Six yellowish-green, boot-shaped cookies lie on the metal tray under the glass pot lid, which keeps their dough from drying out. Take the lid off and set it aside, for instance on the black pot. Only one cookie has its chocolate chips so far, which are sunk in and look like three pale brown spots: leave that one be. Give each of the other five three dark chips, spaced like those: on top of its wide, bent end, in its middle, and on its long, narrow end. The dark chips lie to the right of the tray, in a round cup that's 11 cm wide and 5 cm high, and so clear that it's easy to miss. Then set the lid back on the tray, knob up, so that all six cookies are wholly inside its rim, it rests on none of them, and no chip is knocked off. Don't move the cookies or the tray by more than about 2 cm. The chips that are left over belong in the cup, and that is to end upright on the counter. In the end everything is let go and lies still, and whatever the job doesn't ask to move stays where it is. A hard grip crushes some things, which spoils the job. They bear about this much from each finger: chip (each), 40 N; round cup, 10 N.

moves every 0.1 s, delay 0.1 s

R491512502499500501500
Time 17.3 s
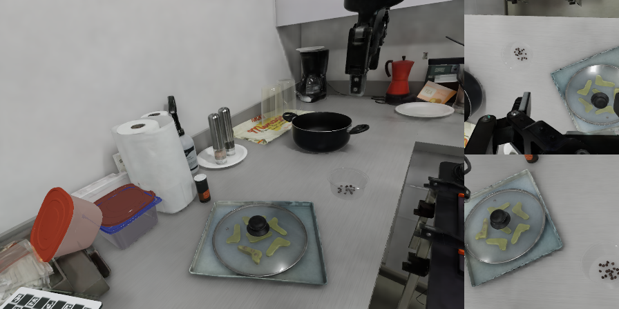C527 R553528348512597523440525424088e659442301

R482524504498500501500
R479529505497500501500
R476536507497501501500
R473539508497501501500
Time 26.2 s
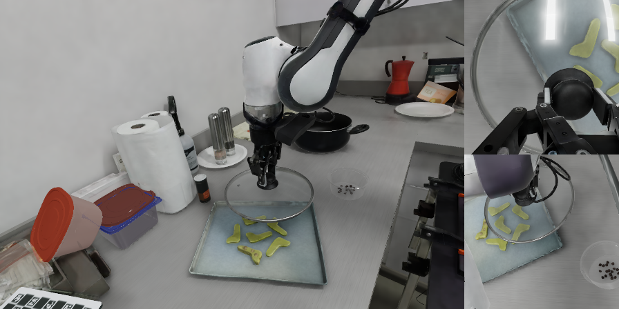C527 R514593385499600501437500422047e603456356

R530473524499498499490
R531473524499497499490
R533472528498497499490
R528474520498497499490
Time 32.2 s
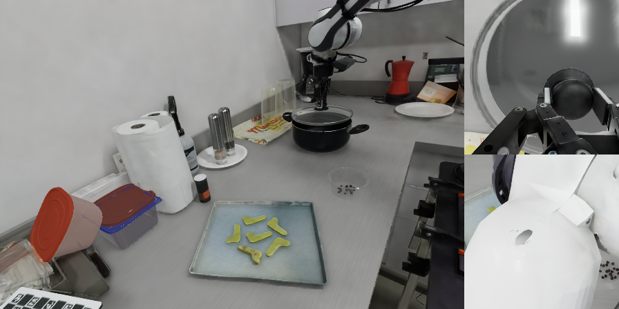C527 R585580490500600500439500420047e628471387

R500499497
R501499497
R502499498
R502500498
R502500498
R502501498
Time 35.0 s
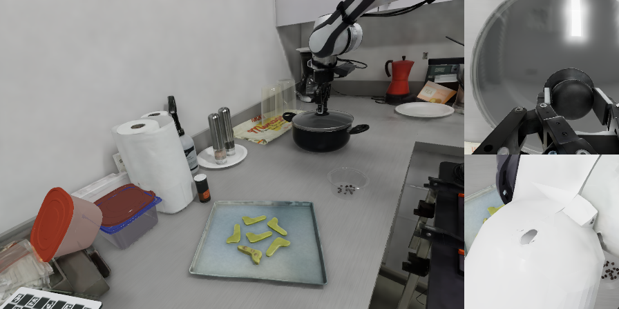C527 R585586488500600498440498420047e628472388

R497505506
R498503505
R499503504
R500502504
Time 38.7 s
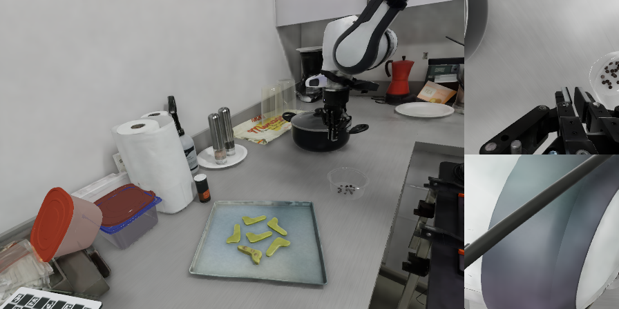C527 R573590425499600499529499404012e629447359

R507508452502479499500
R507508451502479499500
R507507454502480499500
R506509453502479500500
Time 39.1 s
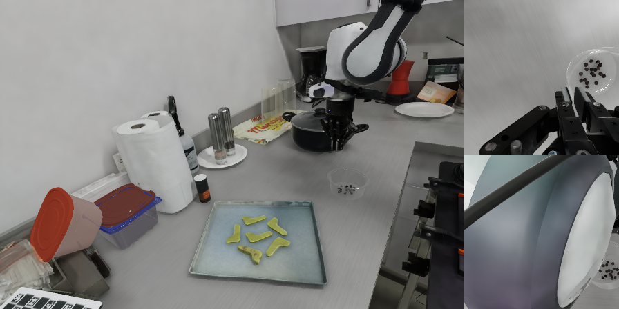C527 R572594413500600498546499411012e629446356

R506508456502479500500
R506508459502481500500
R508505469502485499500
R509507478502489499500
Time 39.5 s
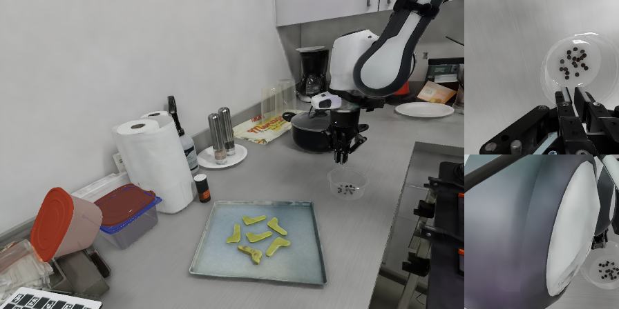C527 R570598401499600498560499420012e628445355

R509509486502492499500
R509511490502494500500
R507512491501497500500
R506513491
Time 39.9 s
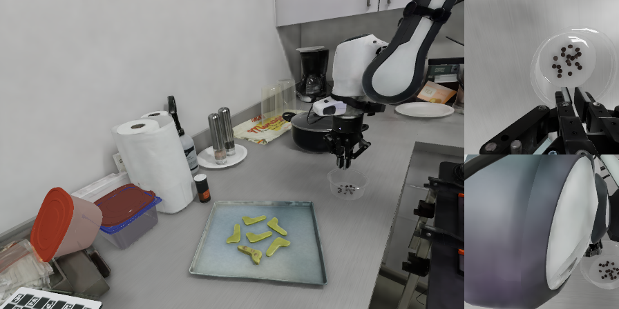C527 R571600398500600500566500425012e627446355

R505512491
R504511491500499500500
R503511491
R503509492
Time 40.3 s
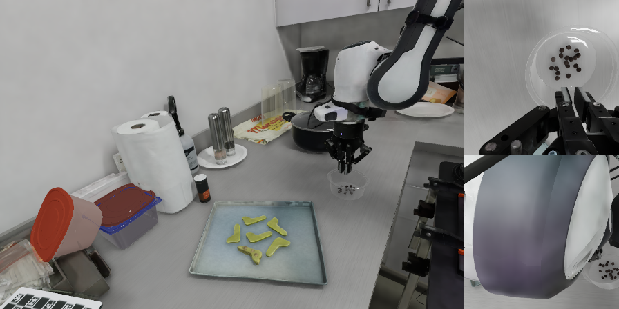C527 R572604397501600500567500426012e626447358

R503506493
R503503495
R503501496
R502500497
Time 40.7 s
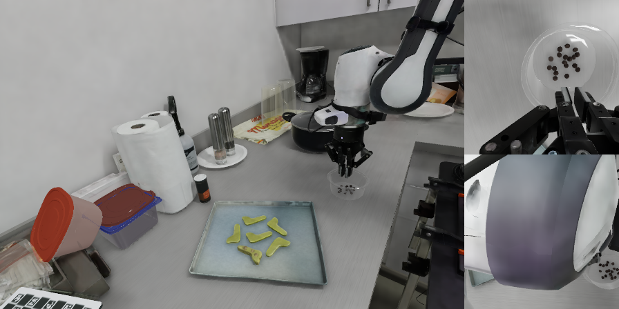C527 R572606396501600500567499426012e625448359

R502500497
R502500496
R503500496
R503500497
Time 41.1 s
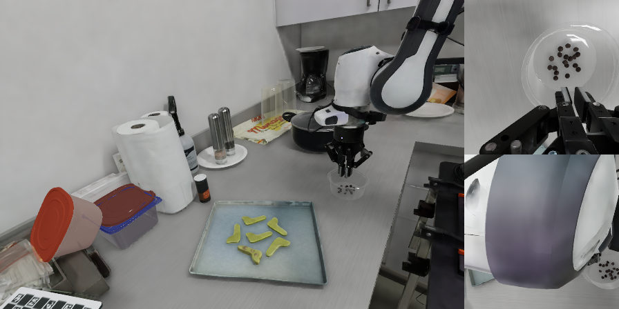C527 R571606396500600500567500426012e625448359

R503499498
R502498499
R501498500
R501498500
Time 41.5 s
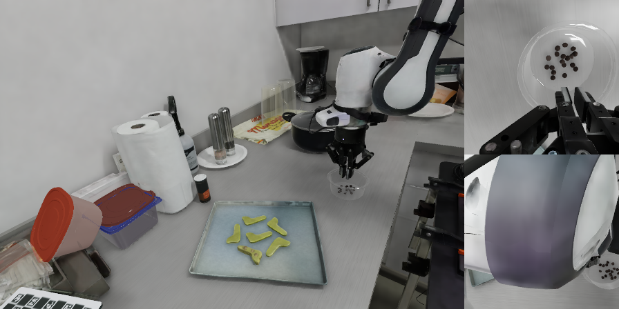C527 R572606395500600500567500426012e625448359

R501498501
R501498501
R501498501
R501498500
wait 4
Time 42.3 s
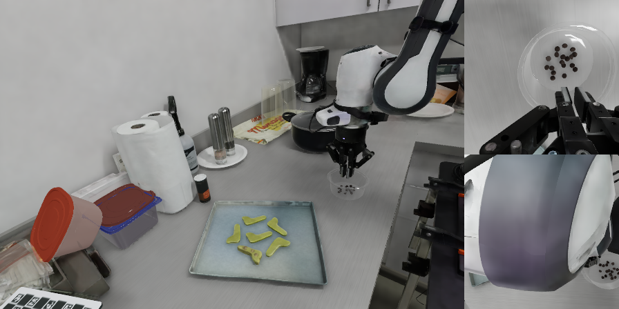C527 R572606395500600500567500426012e625448359

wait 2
R500503500
R500506500
R500509500
R500512500
R499514500
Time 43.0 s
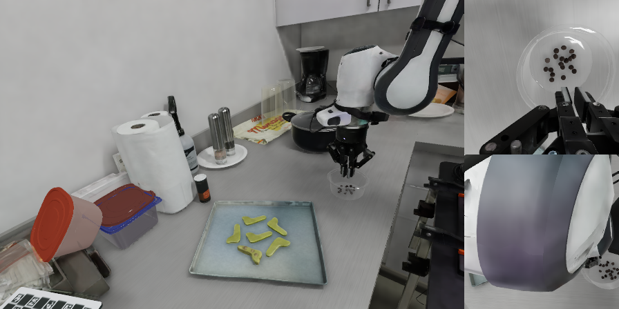C527 R573606395501600501568500426012e625448359

R498516500
R497518500
R496516500
R496516501
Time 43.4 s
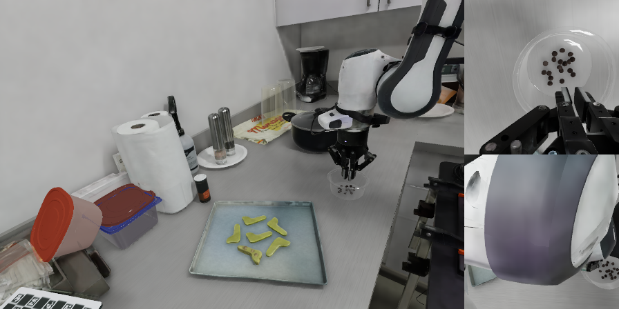C527 R574608395501600501568500426012e624449360

R495516502
R495517503
R494518503
R494518503
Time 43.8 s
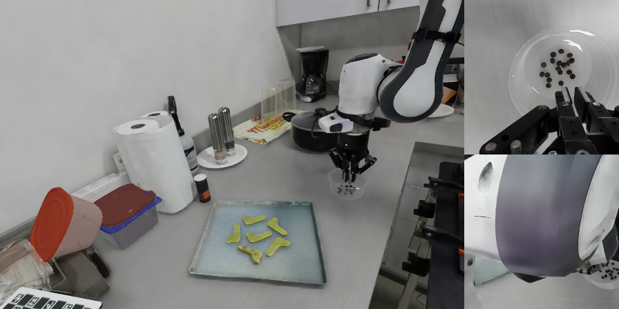C527 R574611395501600501568500426012e623450362

R494518503
R495518503
R495518503
R495519503
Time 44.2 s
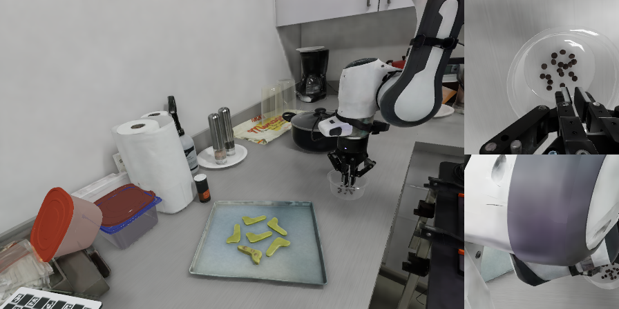C527 R574613395501600501567500426012e621452364

R495518503
R496518503
R496518503
R496518503
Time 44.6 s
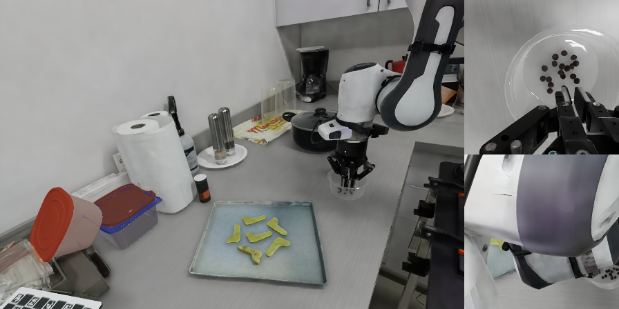C527 R574616395501600501567500426012e619454366

R496517502
R496516502
R496515502
R496514503
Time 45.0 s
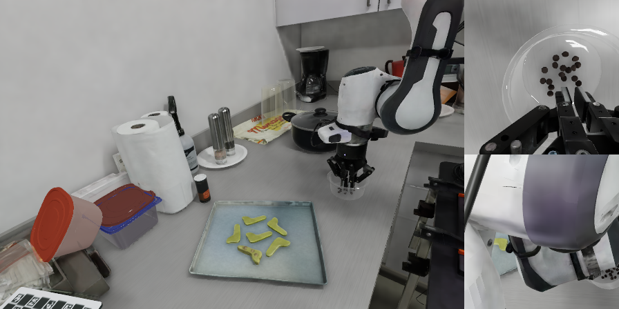C527 R574618395501600501567500426012e618455367

R497512503
R497512503
R497511503
R497511503
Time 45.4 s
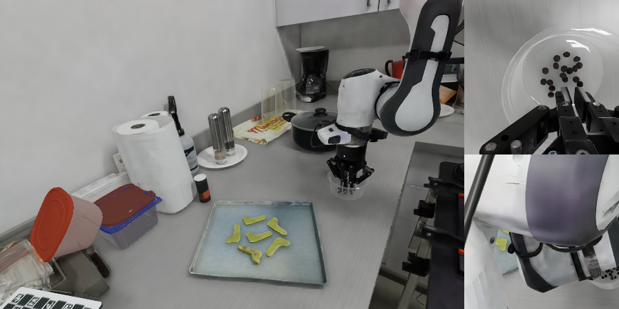C527 R574619395501600501567500426012e617456368

R497511502
R497511502
R497512502
R498512502
R498511502
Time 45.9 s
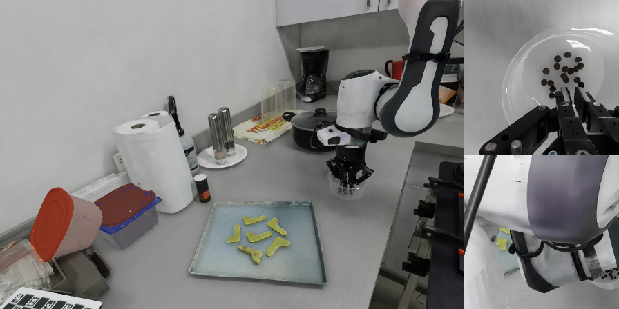C527 R573620395501600501567500426012e616457368

R498510502
R498508502
R498508502
R498507501
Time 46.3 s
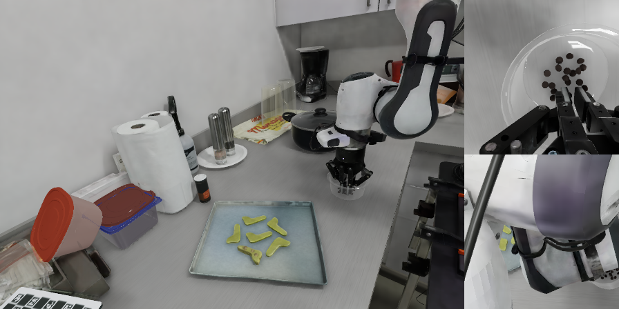C527 R573621395500600500567500426012e615458370

R499506501
R500506500
R500506500
R500507500
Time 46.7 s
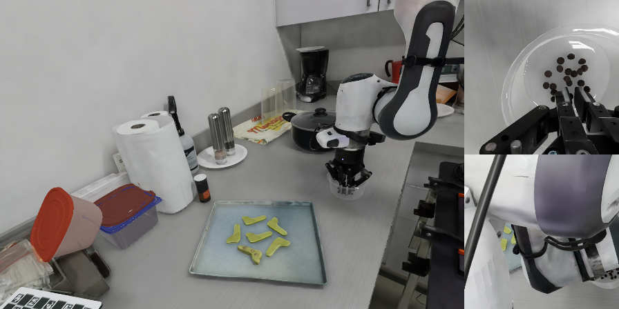C527 R573621396500600501567500426012e615458370

R500507500
R500508500
R500508500
R500500500
R500500500500500500500
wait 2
R500500500499500500488
R500500500499499500488
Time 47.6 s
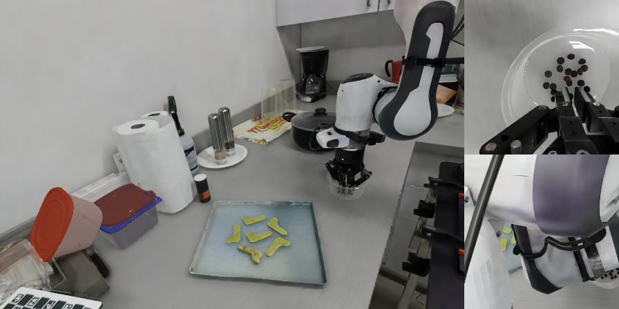C527 R573622396500600501568501426012e615458370

R500500500499499500490
R501500499499499500495
R502500500499500500495
R502501500499499500495
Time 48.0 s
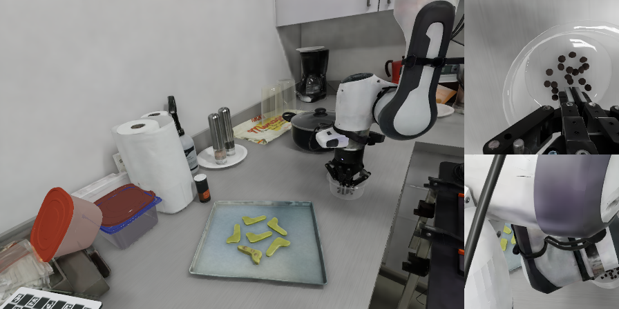C527 R572621396500600501567501426005e615458370

R502501500
R502500500
hold
hold
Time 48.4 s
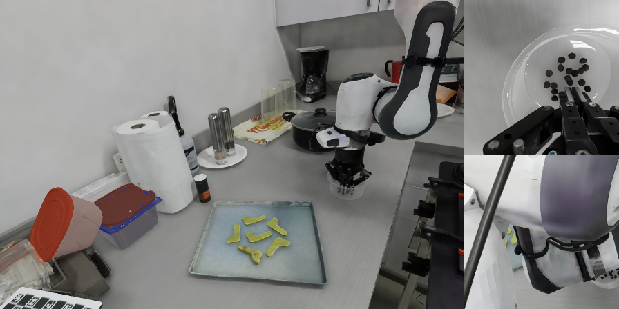C527 R573621396499600500568501427005e616458371

hold
R501498499
R501496499
R502478500
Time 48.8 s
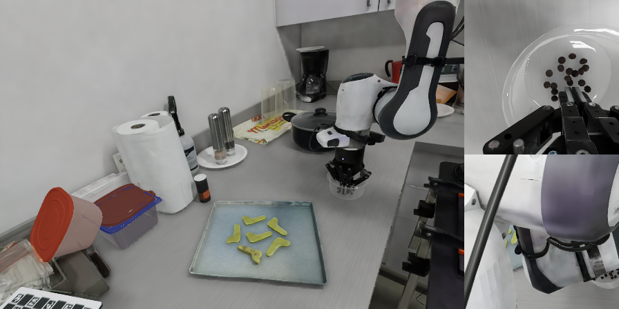C527 R573621396499600500569500427005e617458370

R503460501
R502439502
R504424501
R494435495502503498495
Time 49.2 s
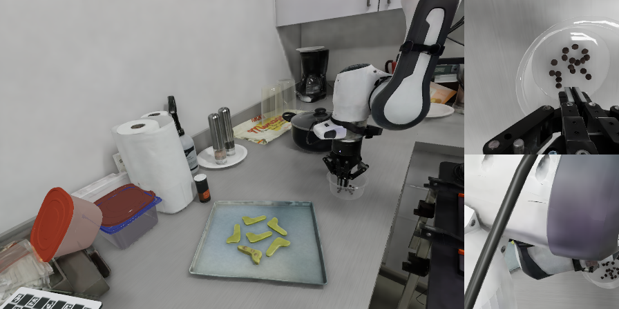C527 R569611396498600497568499427005e622453366

R484453488503505497495
R475471484503506497495
R466487480502508499495
R460496481501510499495
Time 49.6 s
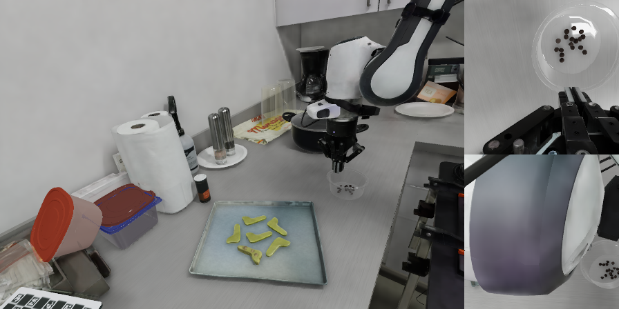C527 R564600394500600499567500426005e625446356

R455500483500510499495
R452504483500510499495
R451507485501510500495
R452510485501510500495
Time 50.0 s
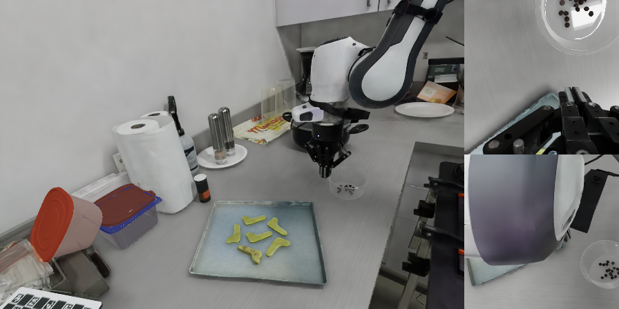C527 R550599386500600499561499420005e620448356

R453511485501510499495
R453512485501510499495
R452512486501510499495
R452512486501510499495
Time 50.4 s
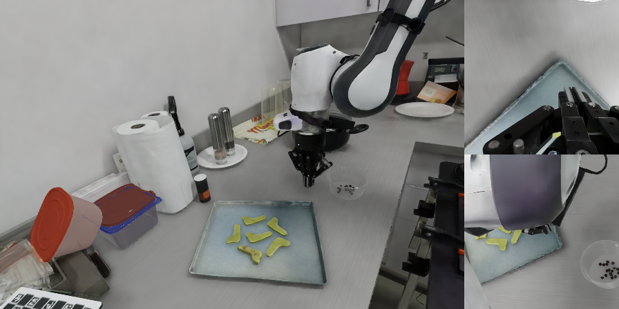C527 R539601381499600498555499417005e614451358

R452512486501510499495
R452513486502510499495
R454518487502510499495
R457523488502509499495
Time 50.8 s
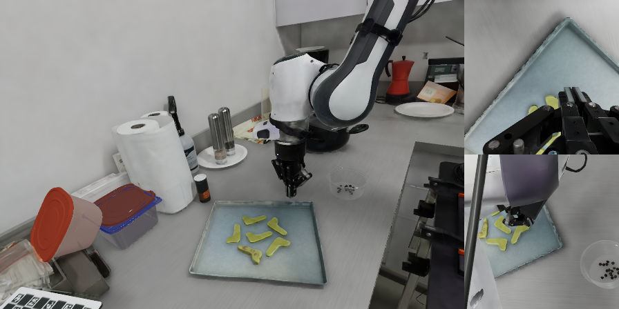C527 R524604374499600498548499412005e605457360

R463525490502508498495
R472523495502507498495
R482524500502505499495
R489523504503504499495
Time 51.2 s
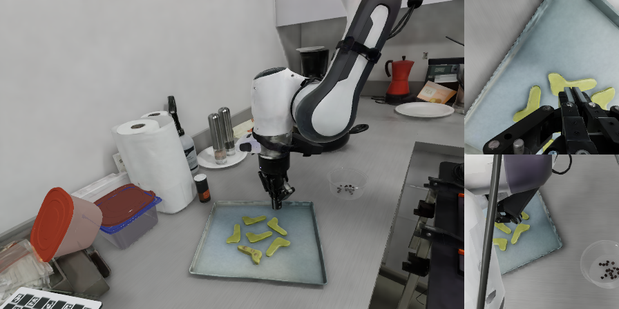C527 R515609370499600497544498410005e598463361

R494522505503503499495
R495520505503503500495
R495517503503502500495
R494515503503502501495
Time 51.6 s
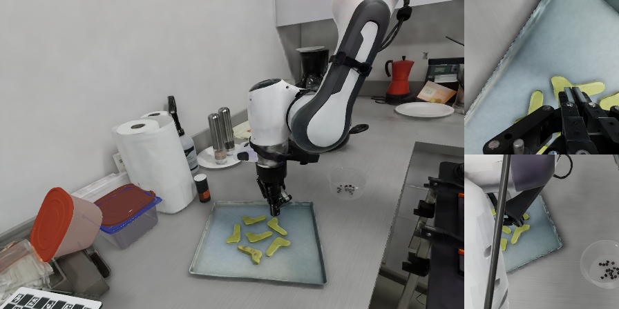C527 R515615371501600497543497410005e595466363

R494514502503502501495
R493514502503502502495
R493514502503502502495
R493511502503502502495
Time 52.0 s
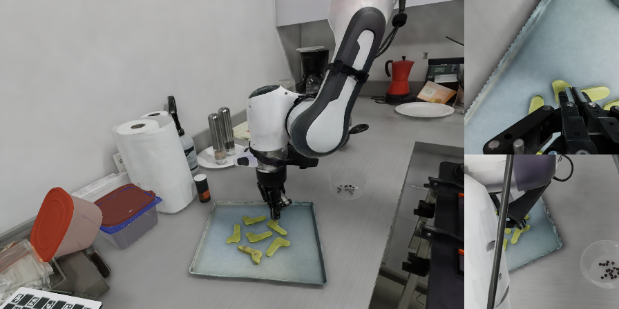C527 R515618371502600497543497410005e593468364

R494508502503502502495
R494505502503502502495
R494504502503502502495
R494503502503503502495
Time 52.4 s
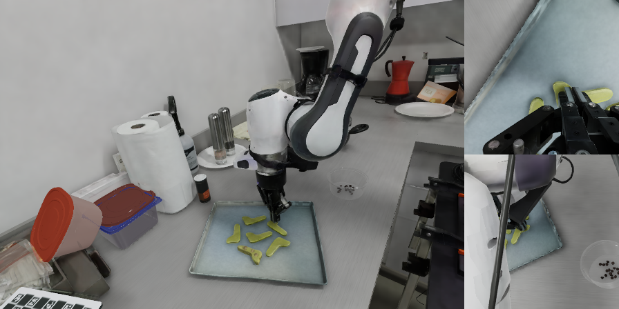C527 R515619371502600497543496410005e592469364

R494503502503503502495
R495503501502502502495
R497503500
R499502501
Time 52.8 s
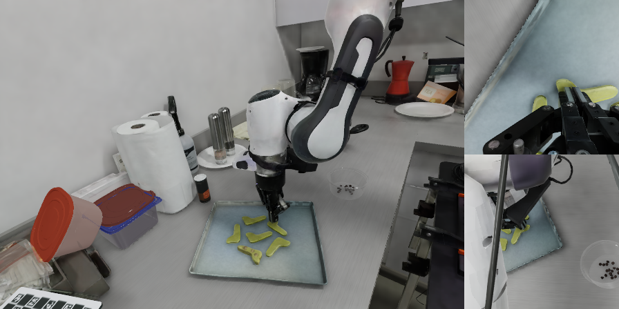C527 R513619371501600499542499409005e591470363

hold
hold
hold
hold
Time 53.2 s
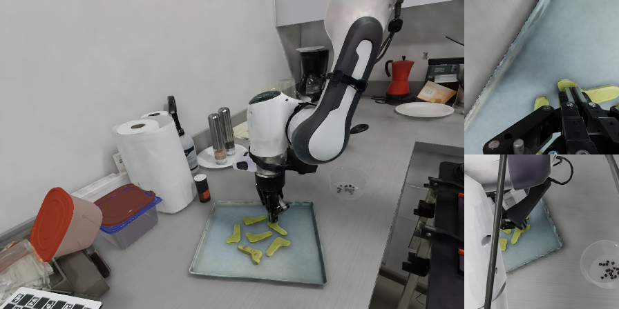C527 R513620372500600500541500409005e591470363

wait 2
R500499499500500500514
R500499499500500500507
R500498499500500500507
R500496499
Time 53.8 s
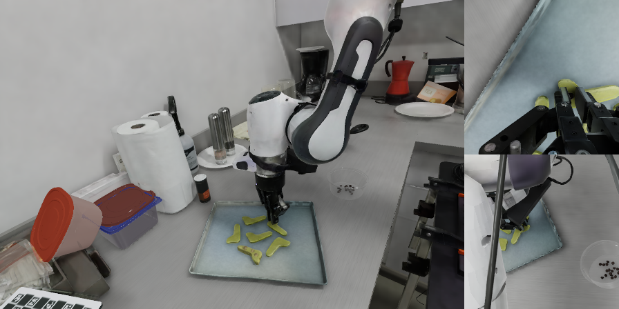C527 R513620372500600500541500409013e591470363

R500492499
R500487499
R505470501
R510454503
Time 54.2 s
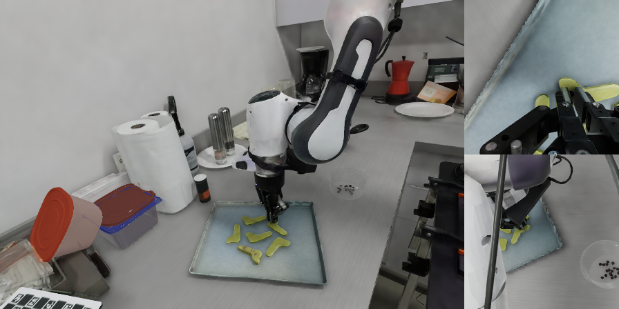C527 R512619372499600500541500409012e592469363

R525453510499502500500
R542458514499503500500
R554467516498503501500
R559477516497504502500
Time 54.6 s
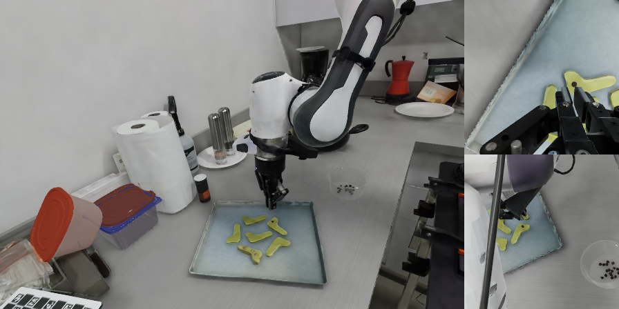C527 R515609375497600500539502408012e598463362

R558482515497504503500
R557485514497504504500
R555486514497503504500
R554486514498503504500
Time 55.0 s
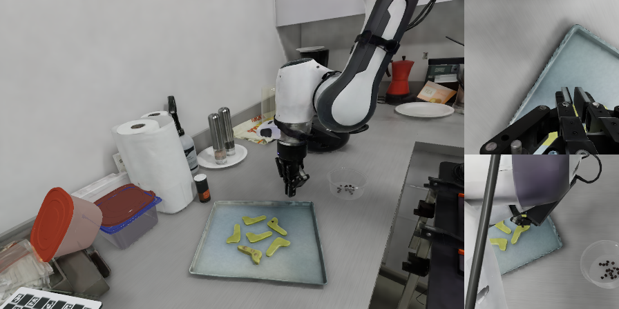C527 R529606382494600498533501406012e608457363

R553486515498503504500
R553485515499504505500
R553485515499504505500
R553486516499503505500
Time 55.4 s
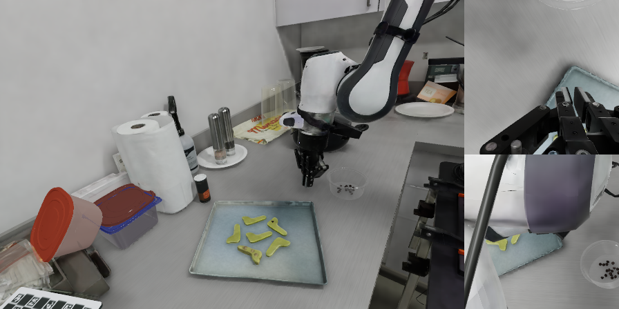C527 R542604388489599496528500404012e617453364

R553487517499503504500
R550488516500503504500
R545489514500503503500
R538490511500502503500
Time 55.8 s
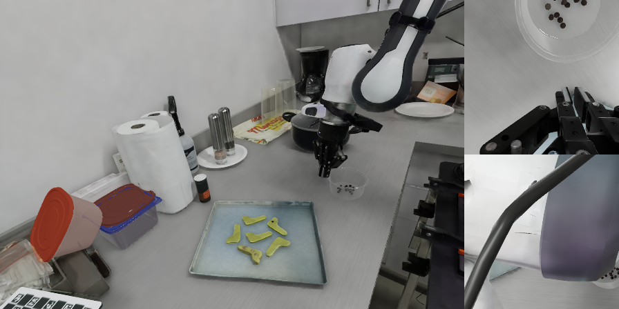C527 R557602395483598495523499403012e628450364

R528497506
R520503503
R514507500
R510509500
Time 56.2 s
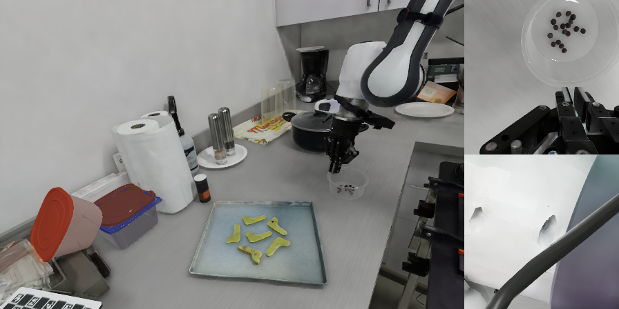C527 R564603397482598495521499402012e632450364

R507510500
R506510500501499501500
R505510500
R505510501
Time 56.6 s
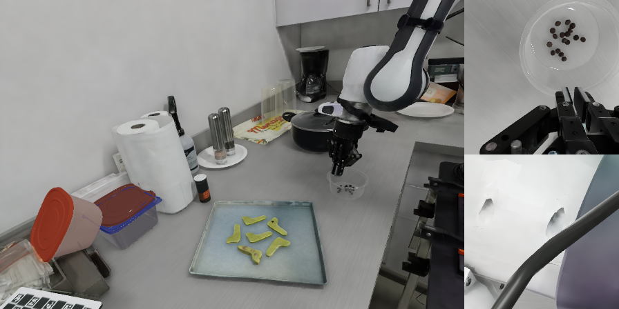C527 R566605398481598495520499402012e632451366

R505508500
R503505500
R502502500
hold
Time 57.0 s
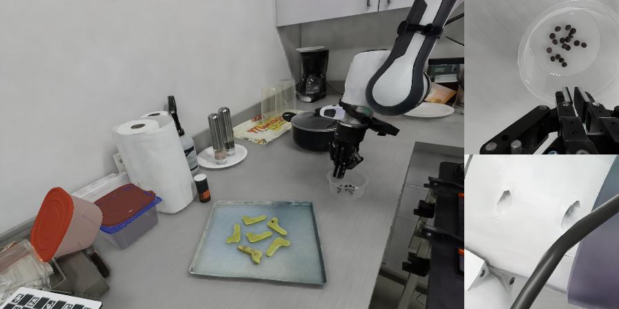C527 R567607398481598495519499402012e631452368

hold
hold
R502509500
R503518500
R503524499
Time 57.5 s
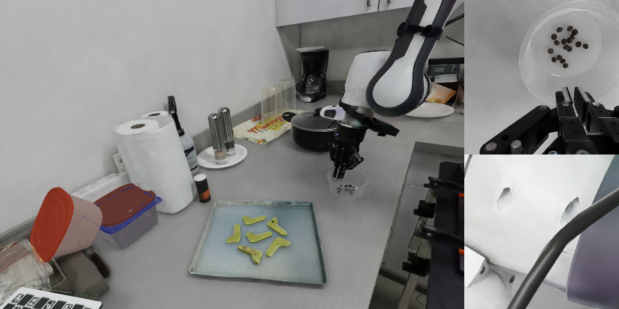C527 R567608398481598496521500402012e630452368

R501526498
R499520499
R498517501
R497514502
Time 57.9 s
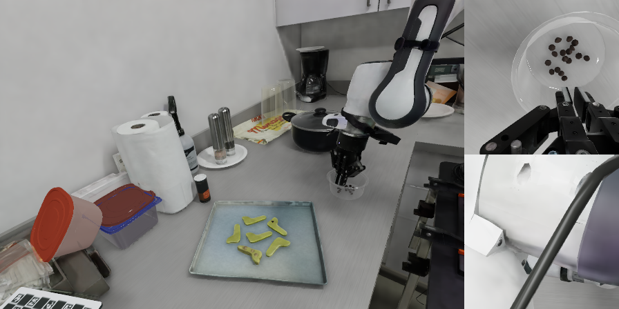C527 R568614397481598496522500402012e627456372

R497511502
R497510502
R497510501
R498509501
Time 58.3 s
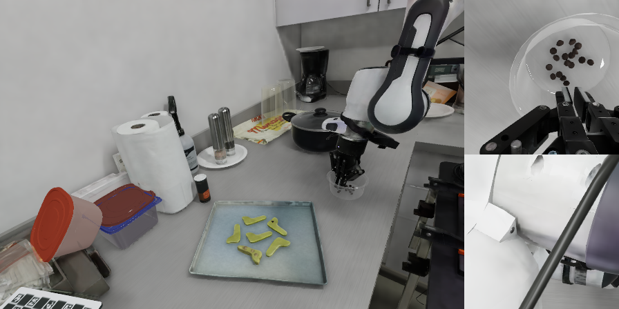C527 R568617397481598496522500402012e625458374

R498510501
R498509501
R498508501
R498507501
